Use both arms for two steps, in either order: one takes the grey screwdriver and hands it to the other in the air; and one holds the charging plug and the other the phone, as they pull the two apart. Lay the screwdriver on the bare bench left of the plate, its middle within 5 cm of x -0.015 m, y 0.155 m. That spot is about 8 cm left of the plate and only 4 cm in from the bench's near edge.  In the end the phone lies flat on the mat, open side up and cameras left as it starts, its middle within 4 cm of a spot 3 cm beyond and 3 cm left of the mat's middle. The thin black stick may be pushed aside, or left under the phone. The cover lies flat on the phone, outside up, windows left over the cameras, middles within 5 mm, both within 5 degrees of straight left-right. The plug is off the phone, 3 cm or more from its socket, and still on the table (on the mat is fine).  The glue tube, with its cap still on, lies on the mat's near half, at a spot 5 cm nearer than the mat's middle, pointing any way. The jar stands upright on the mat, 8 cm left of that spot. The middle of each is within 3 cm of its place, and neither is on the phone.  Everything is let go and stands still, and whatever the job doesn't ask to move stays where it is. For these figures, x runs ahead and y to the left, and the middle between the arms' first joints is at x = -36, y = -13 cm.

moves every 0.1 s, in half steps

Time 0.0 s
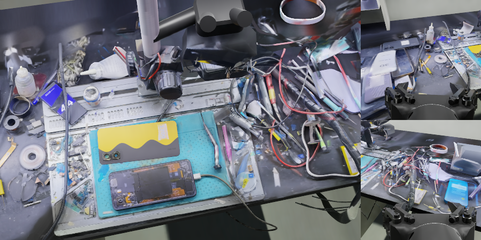C566 R607717315459559569585498552090e593698189 L410715284508556583599502490089e433675141

R494496511498498500500 L510500508498504502500
R486490519497498497500 L519500516497510503500
R473480539495494495494e565470512 L538496533497520505500
R465472552493492494494e589458523 L551500541494526507500e397486533
R475486530493490494495 L533498527497516503500e418476519
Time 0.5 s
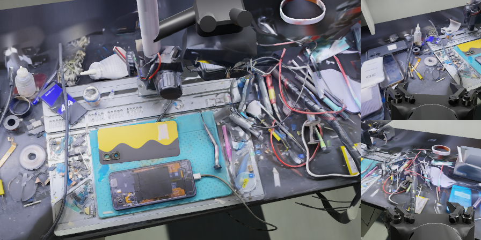C566 R602713322458563565584499555085e605691191 L417714291516559579597505477089e419674146

R473482531495492495493 L532502521495516503500
R464480544491494494494e625384508 L543506530492522507500
R464476544493492492500e647344500 L538500533494520507500e412482549
R452500523484492490492e648308517 L538500533495520505500e406470558
R442502522484496490493 L544506534492524507500
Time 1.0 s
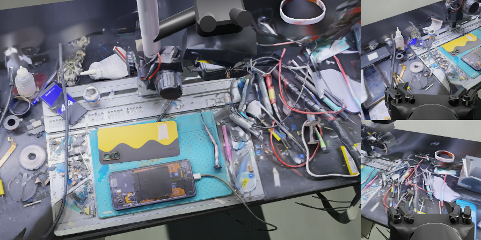C566 R593707333458567562583500556075e629666196 L428715298527564572591508459089e399668158

R446504513486494489495 L534504532492520507500
R441504508490498492492e555392557 L534502532493518505500e416458578
R433504506489504494493 L541502537494522507500e406440597
R435508498489500496500 L533504529494520507500
R434510494491504496493 L533504529494520507500
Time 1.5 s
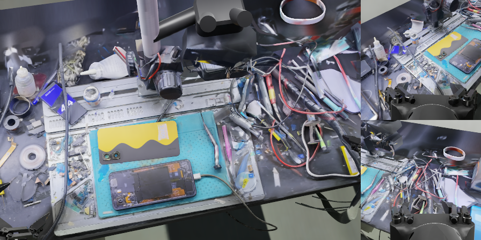C566 R580707336464574557585501552066e642642210 L438715307536569563581510442089e379658179

R432510492493510494494 L539504537492524507500e427408622
R432510486493504496500 L532502533494520507500e445420607
R431510487492506498494 L522506531494518511500
R429512489493512496494 L542506533492522507500
R429506489495506497500e508472579 L537500538497520505500
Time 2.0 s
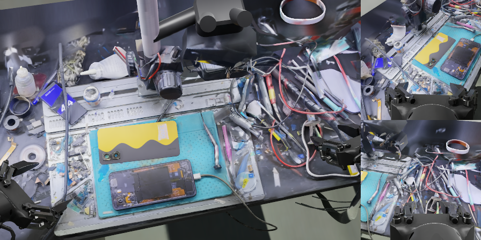C566 R564710334473578556591502541056e645636226 L448716314543574551568510428089e369649203

R429508489495504497493e503468593 L537506538494522509500e489474602
R429514487493510496494 L540510541492524509500e492466615
R432514486494504499500 L533510536494522509500e497472600
R431516487495504497493 L533512540494522509500e506476599
R431522489493510496494 L538514541494524509500
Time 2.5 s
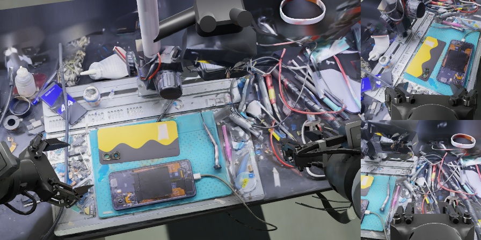C566 R550713333481581555595502530047e643630251 L459718322547580538551510415089e369644227

R429520487493504496500 L529512535494518507500
R433524488493504496493 L527514534494518507500
R432528492493510496494 L533520536494522509500
R439524491495506497500 L532516533495518505500
R436528493495506497494 L530518533495518505500e529480576
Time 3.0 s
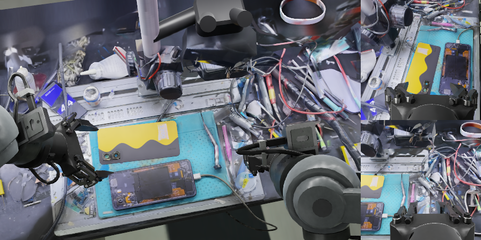C566 R536718331488585552598502520039e630628280 L469722330549584524534508406089e375644247

R440534493493510496494 L529522535494520507500e534474581
R440532493493506496500 L528520532494518507500
R452526494494504499494 L519520528494514507500
R462522496496504499495 L515518524497512505500
R472518498497504497500e452494541 L514514521497510503500
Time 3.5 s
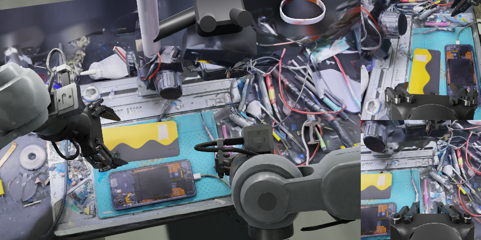C566 R525725330493587548599501513031e615630297 L476727336547587513519505402089e383641263

R476516499498504500500e458488534 L509512514497506503500e522478533
R479510502 L507508514499506504500e519472528
R486508499498500498500 L502506511
R490508498498502498500 L504506509500502502500
R490506500 L505506507498504502500
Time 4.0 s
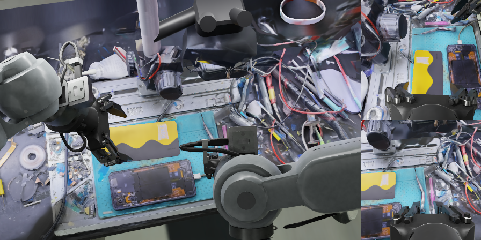C566 R521728330495588548599500510030e608628302 L478729338546588510514504401089e387638268

R490508498498502500500e479484514 L505504505e513480517
R492506500e476478515 L502504509500502502500e513476517
R491504504 L502506509500504502500
R493504503500502500500 L503504507
R496502501 L499502504
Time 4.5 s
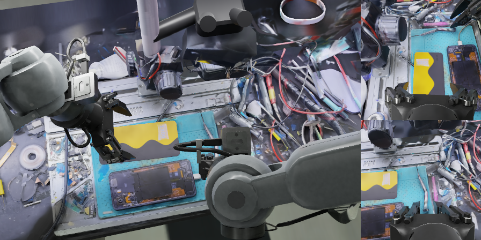C566 R519729330496588547600500509030e604626305 L479729339546588508511503401089e390635272

Re493492505
Re493492503
hold
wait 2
R500504502 L500504500
R499508504 L502508500
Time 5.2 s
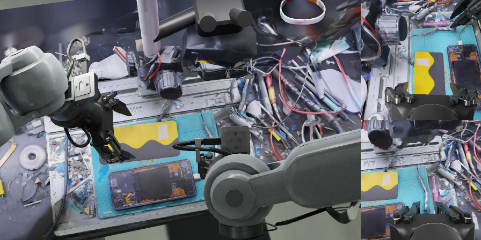C566 R519729330496588547600500508030e603625305 L479730340546589508511503401089e390635272

R499510504 L502512500
R499510506e489488506 L502514498
R499510506e486486507 L500514498e507488508
R500508508 L502514498e507486508
R499508506 L498510502
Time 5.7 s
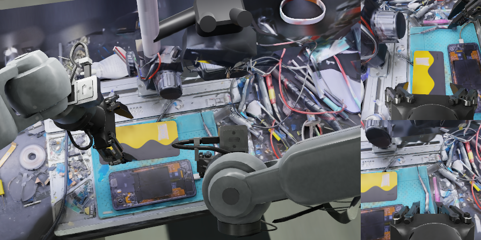C566 R519732332496588547600500508030e602625306 L480733340546589508511503401089e391634273

R499510504 L500510502
R500512502 L502510500
R500512502 L502514498
R500512502 L500514498e505490507
R500512500e491494504 L500514498e507488508
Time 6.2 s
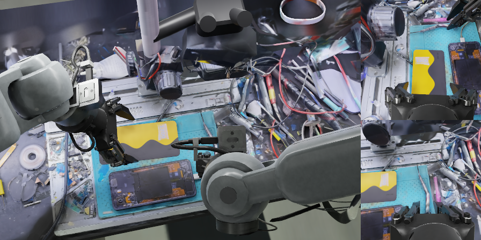C566 R518734332496588547600500508030e601625307 L480735340546588508511503401089e392634274

R502508500e491490504 L498506500
R502506500 L500506502
R500508502 L500508502
R500510500 L500512500
R500510500 L500514498
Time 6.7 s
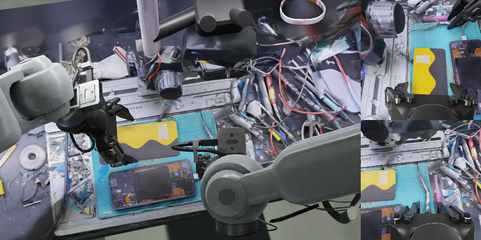C566 R519736332496588547600500508030e599625307 L480737340546589508511503401089e392634275

R500510500 L500512498e505490505
R500508500 L498510498e505488505
R500508500 L496508499
R502510500 L498508502
R500500500 L500500500
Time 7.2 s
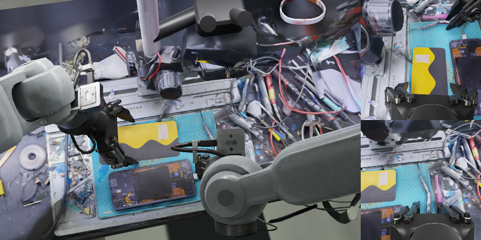C566 R518737333496588547600500508030e599626308 L480738340546588508511503401089e393632276

R500500500 L500500500
hold
hold
R500500500500500500470 L500500500500500500472
R500500500500500500470 L500500500500500500472
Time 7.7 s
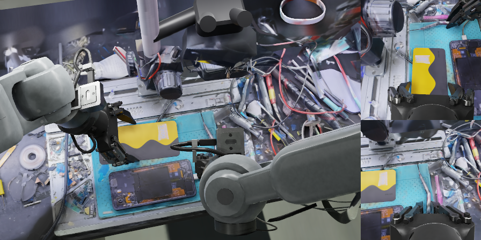C566 R518737333496588547600500508016e599626308 L481738340546588508511503401078e393632276

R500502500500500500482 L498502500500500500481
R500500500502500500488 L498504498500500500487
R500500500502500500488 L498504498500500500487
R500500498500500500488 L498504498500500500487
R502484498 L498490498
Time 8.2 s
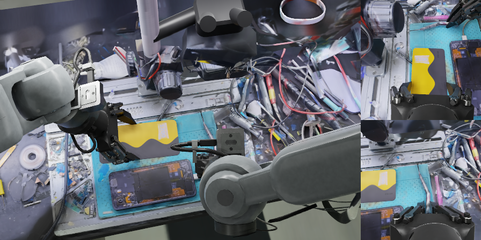C566 R518737333496588547600500508014e599625308 L480738340546588508511503401075e393632276

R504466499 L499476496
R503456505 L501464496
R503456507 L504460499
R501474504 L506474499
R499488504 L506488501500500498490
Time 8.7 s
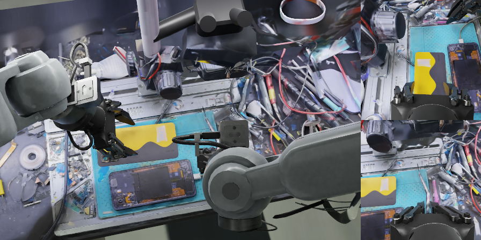C566 R519730333496588547600500508014e601621306 L480732339546589508511503401063e392629275

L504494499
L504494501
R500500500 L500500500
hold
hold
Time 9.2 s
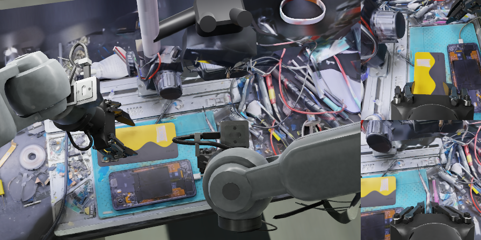C566 R519729333496588547600500508014e601621306 L480732339546588508511503401062e392629274

hold
hold
L502502500500500502527
L503506503500498502527
L503510503500500500518
L502512500500500500505
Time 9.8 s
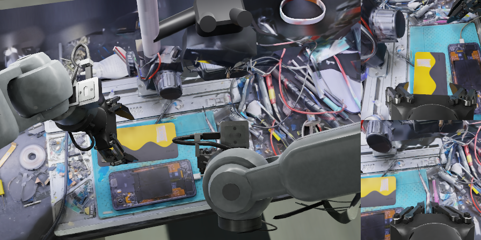C566 R519730333496588547600500508014e601622306 L480734340546589508511503401088e392630275

L500508500
L502510498e509488508
L500512500e510486508
L498508502
L497506503
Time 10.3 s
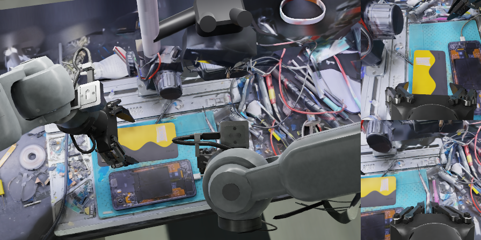C566 R519730333496588547600500508014e601622306 L480736339546589508512503401088e394629276

L502508502
L502510500
L500510498
L500508500
L500508500e507490506
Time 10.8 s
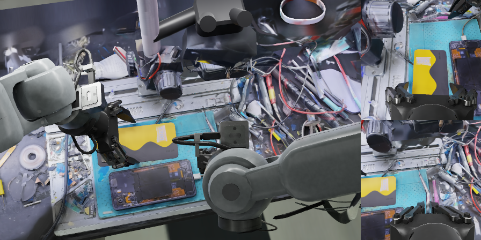C566 R519730333496588547600500508014e601622306 L481738339546588508512503401088e394630277

L500508500e507488508
L496506501
L496508501
L500500500
hold
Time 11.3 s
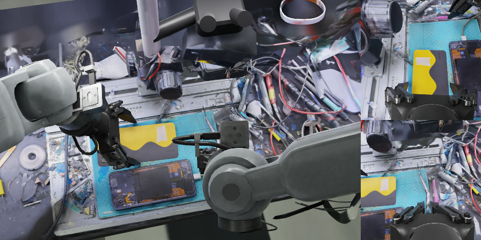C566 R519730333496588547600500508014e601622306 L481738339546588508512503401089e395629277

hold
hold
L500502500500500500472
L500502500500500500472
L498504500500500500481
